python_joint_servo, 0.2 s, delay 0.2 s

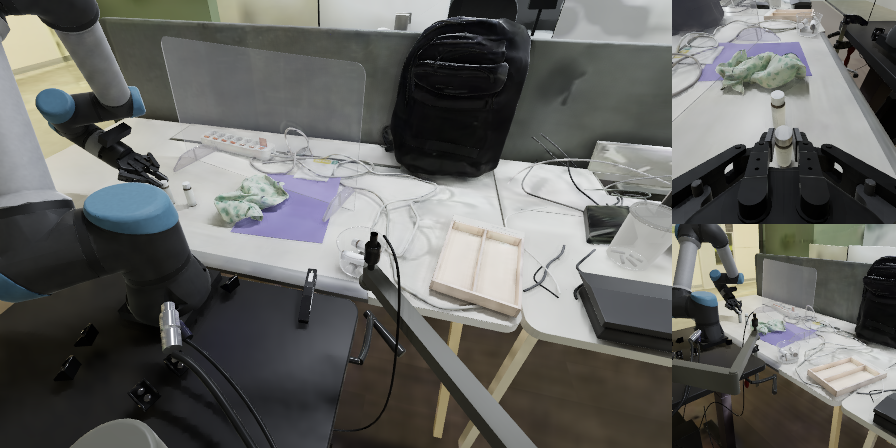R joints -138 -54 101 -92 -129 148, 350 284 80, 0 -84 -55, -100 0 0, 20. Camera -342 -419 596, 76 19 -63, 24 -97 0
arm.servo_j([-2.415, -0.934, 1.767, -1.613, -2.246, 2.591])
arm.gripper.move(0.020)

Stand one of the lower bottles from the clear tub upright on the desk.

arm.servo_j([-2.415, -0.933, 1.767, -1.614, -2.246, 2.592])
arm.gripper.move(0.035)
